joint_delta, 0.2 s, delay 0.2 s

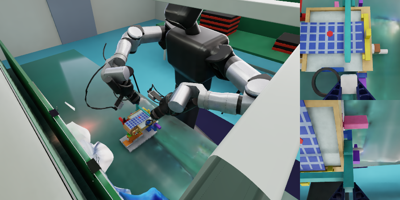R joints -107 -23 98 -53 -127 92 -52, 339 -43 218, -36 -8 -93, 19 -98 1, 12. L joints -62 84 -65 -129 -88 -42 -70, 309 102 221, 12 -57 -81, -98 -20 -1, 19. Camera 644 618 871, -39 -65 -65, -86 51 0

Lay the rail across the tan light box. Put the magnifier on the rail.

R500500500500500500500488 L482460498524496475495481
